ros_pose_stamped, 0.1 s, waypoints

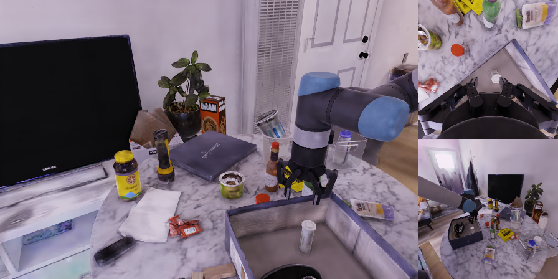R 503 80 152, 0 0 -100, -94 -34 0, 55. Camera 265 604 582, 66 -60 -44, -69 -73 -3
pose: {position: {x: 0.5034, y: 0.0798, z: 0.1523}, orientation: {x: 0.818, y: -0.575, z: -0.002, w: 0.002}}
gripper: {position: 0.0547}

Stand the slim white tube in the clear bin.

pose: {position: {x: 0.4692, y: 0.0873, z: 0.1323}, orientation: {x: 0.822, y: -0.570, z: -0.001, w: 0.001}}
gripper: {position: 0.0549}
